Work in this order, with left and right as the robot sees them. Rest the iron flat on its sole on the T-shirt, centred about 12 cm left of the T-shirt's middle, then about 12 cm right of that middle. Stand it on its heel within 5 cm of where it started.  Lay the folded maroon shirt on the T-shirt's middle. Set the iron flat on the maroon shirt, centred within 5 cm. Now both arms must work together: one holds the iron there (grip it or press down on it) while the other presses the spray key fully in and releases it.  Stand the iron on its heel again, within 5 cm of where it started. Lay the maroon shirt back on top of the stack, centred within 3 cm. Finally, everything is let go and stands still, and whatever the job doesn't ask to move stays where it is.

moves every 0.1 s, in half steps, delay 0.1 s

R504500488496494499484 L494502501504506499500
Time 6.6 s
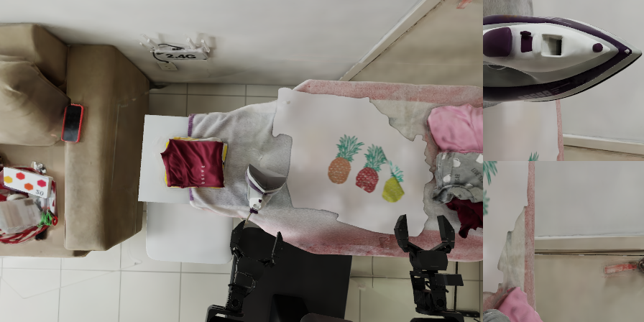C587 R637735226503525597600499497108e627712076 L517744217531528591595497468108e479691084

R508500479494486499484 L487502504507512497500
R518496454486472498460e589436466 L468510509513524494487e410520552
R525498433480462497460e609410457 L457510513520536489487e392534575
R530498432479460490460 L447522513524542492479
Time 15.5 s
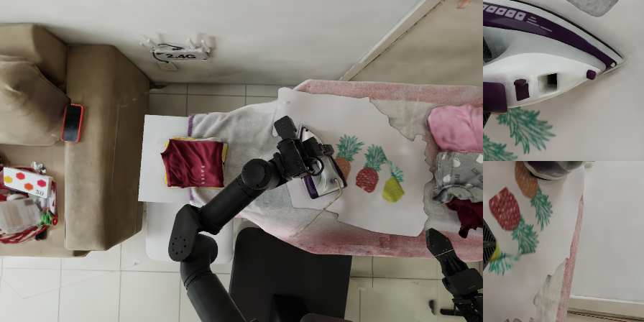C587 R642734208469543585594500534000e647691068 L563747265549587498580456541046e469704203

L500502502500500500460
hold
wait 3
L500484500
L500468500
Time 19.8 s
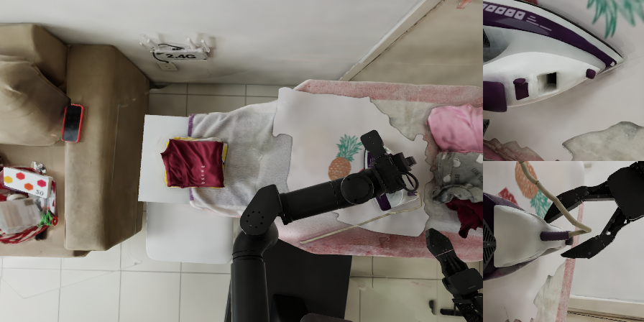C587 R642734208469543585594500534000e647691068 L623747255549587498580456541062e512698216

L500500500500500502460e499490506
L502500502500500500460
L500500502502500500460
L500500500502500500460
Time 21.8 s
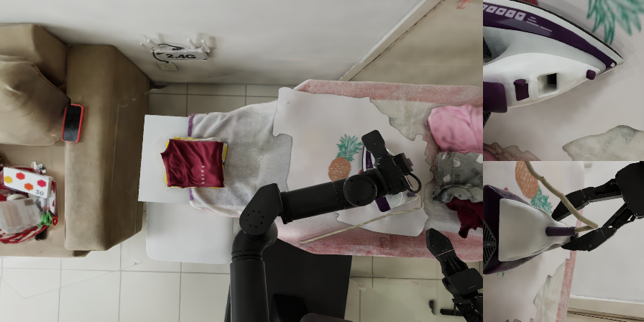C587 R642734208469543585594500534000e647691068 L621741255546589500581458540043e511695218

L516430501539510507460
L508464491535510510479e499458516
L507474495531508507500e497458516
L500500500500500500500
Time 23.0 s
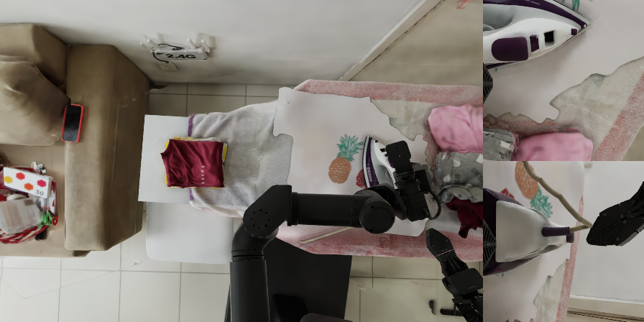C587 R642734208469543585594500534000e647691068 L624728256542588522585453524000e511686222

hold
hold
hold
hold
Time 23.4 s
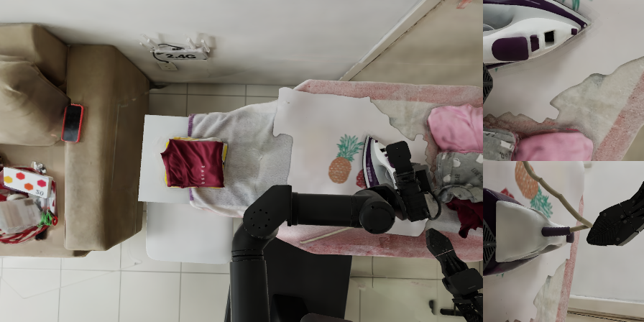C587 R642734208469543585594500534000e647691068 L624728256542588522585453524000e511686222

hold
hold
hold
hold
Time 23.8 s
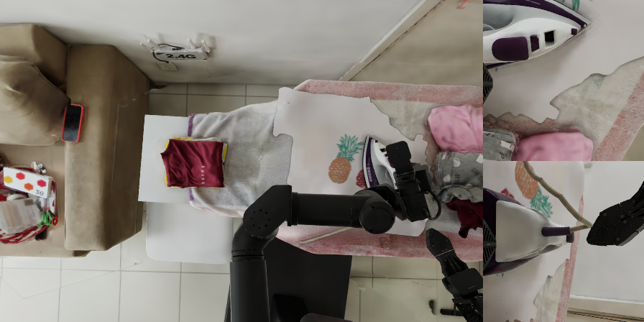C587 R642734208469543585594500534000e647691068 L624728256542588522585453524000e511686222

hold
hold
hold
hold
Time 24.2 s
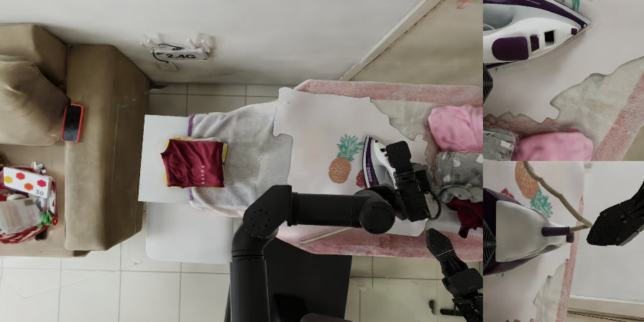C587 R642734208469543585594500534000e647691068 L624728256542588522585453524000e511686222

hold
hold
hold
hold
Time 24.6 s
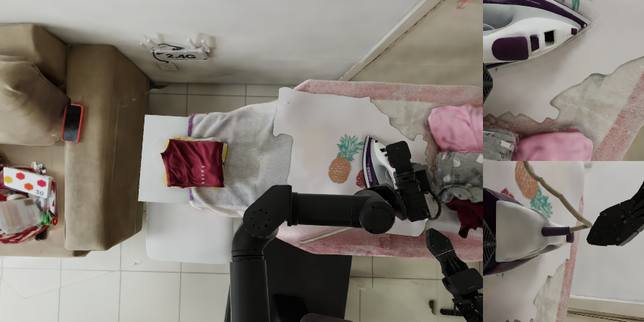C587 R642734208469543585594500534000e647691068 L624728256542588522585453524000e511686222

hold
hold
hold
hold
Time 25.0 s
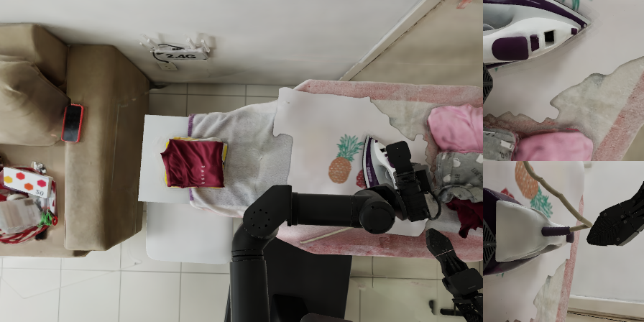C587 R642734208469543585594500534000e647691068 L624728256542588522585453524000e511686222

hold
hold
hold
hold
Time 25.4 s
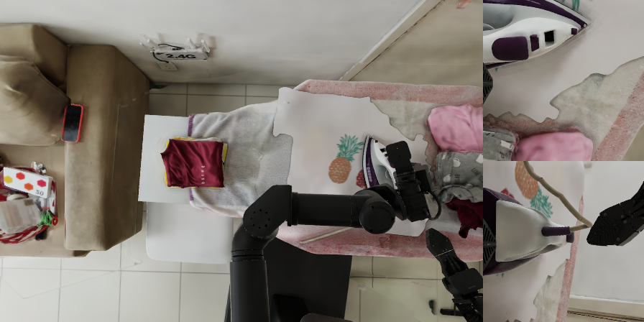C587 R642734208469543585594500534000e647691068 L624728256542588522585453524000e511686222

hold
hold
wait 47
L494504499494500499540
L490508500488500498540
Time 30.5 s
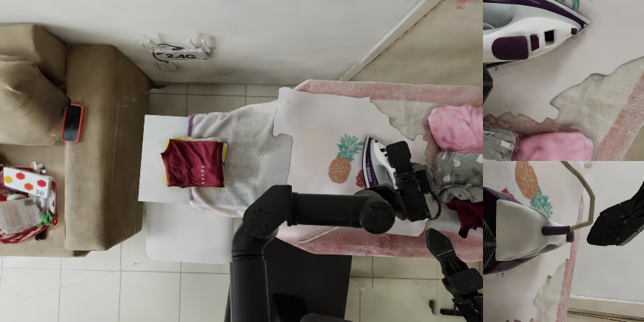C587 R642734208469543585594500534000e647691068 L624728256543588522585453524003e511686222

L473516504478498496540
L463522502470496497540e467504501
L461522506470496497537e470508499
L466518507474496496526
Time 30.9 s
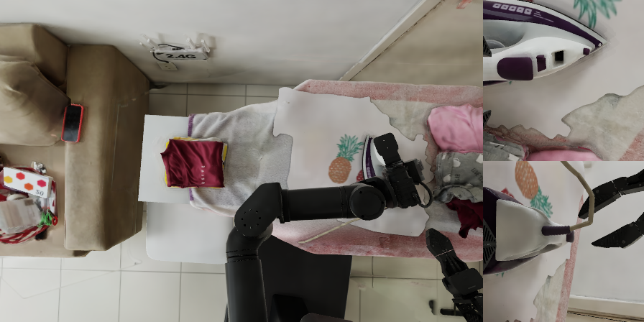C587 R642734208469543585594500534000e647691068 L619731255544589507584456532055e507687222

L475516504480496497514
L483514503488498500505
L492506501494500499500
L496504501
